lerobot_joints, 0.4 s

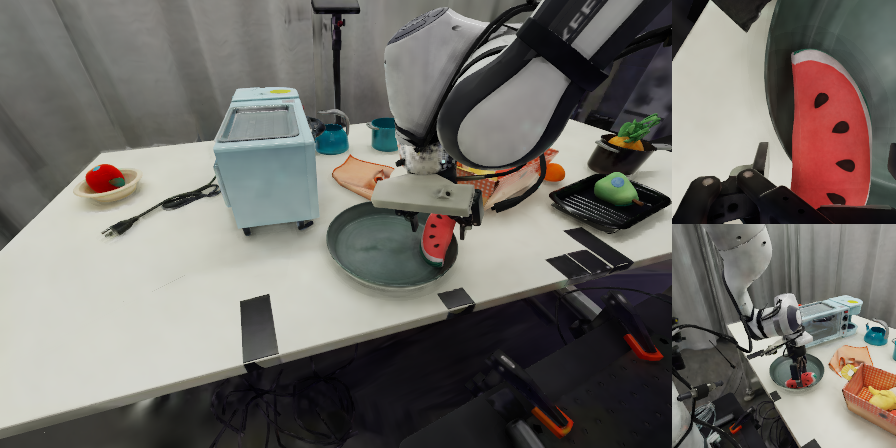R joints 4 11 8 -144 -31 144 94, 427 56 44, -5 -30 -95, 81 54 -21, 85. Camera 133 389 387, 73 -30 -62, -40 -92 -3
{"j1.pos": 4.4, "j2.pos": 10.6, "j3.pos": 8.2, "j4.pos": -143.5, "j5.pos": -31.5, "j6.pos": 143.8, "j7.pos": 94.2, "grip.pos": 96}

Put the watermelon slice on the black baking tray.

{"j1.pos": 3.8, "j2.pos": 10.9, "j3.pos": 8.2, "j4.pos": -143.9, "j5.pos": -31.9, "j6.pos": 145.7, "j7.pos": 94.3, "grip.pos": 50}
